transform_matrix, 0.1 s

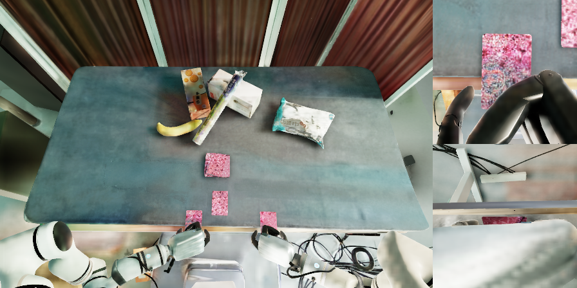R 246 -192 6, 42 -6 -91, 8 100 -3, 75, tips -24 81 140, -31 142 144, -30 81 87, -46 85 74, -65 86 72. L 258 70 5, 42 0 -91, -3 -100 -2, 74, tips 7 81 141, 19 144 147, 23 83 92, 38 90 76, 56 92 67. Camera 194 -30 854, 42 1 -91, -2 -100 -2
right matrix: -0.904 0.084 0.420 0.246 0.064 0.996 -0.063 -0.192 -0.424 -0.031 -0.905 0.006; gripper: 0.075; thumb: -0.024 0.081 0.140; index: -0.031 0.142 0.144; middle: -0.030 0.081 0.087; ring: -0.046 0.085 0.074; little: -0.065 0.086 0.072
left matrix: 0.907 -0.031 0.420 0.258 -0.035 -0.999 0.004 0.070 0.419 -0.019 -0.908 0.005; gripper: 0.074; thumb: 0.007 0.081 0.141; index: 0.019 0.144 0.147; middle: 0.023 0.083 0.092; ring: 0.038 0.090 0.076; little: 0.056 0.092 0.067

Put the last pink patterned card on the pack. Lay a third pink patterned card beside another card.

right matrix: -0.904 0.086 0.419 0.246 0.065 0.996 -0.064 -0.191 -0.423 -0.030 -0.906 0.004; gripper: 0.043; thumb: -0.023 0.088 0.134; index: -0.031 0.132 0.144
left matrix: 0.907 -0.032 0.419 0.257 -0.037 -0.999 0.003 0.069 0.419 -0.018 -0.908 0.003; gripper: 0.043; thumb: 0.006 0.087 0.137; index: 0.019 0.133 0.146
